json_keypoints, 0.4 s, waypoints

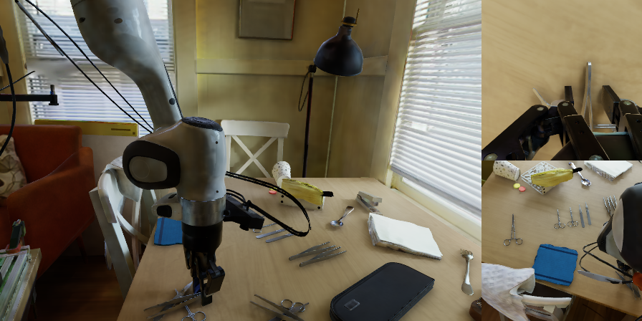R 418 -96 12, 0 1 -100, 10 -99 -1, 31. Camera 252 -579 432, 43 86 -27, 90 -44 3
{"arm": {"points": [418.0, -96.8, 132.3, 415.5, -70.7, 12.5, 420.6, -121.3, 12.2]}}

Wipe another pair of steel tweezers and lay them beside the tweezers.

{"arm": {"points": [420.1, -96.8, 132.3, 417.2, -71.3, 12.3, 422.9, -122.0, 12.2]}}
